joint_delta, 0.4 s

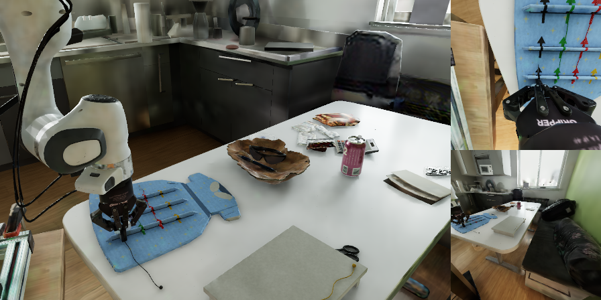R joints 38 16 1 -162 14 180 107, 281 196 21, 0 0 -100, 99 13 0, 3. Camera 277 -510 572, 32 84 -44, 93 -36 0

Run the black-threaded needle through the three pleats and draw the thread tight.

R512470481489495480499517
